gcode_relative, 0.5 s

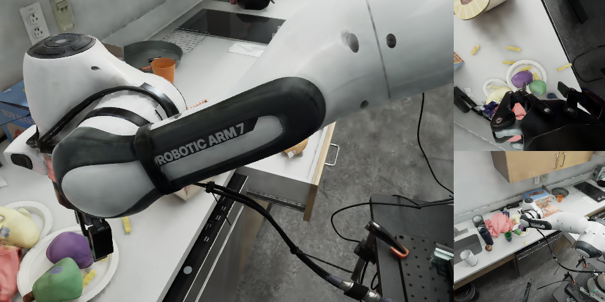R 742 147 323, 15 3 -99, -72 69 -9, 81. Camera 446 450 819, 16 -75 -65, -98 -21 0

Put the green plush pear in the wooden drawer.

G91 G1 X20.0 Y21.0 Z-2.5 A-0.2 B-0.1 C3.1 S81.5
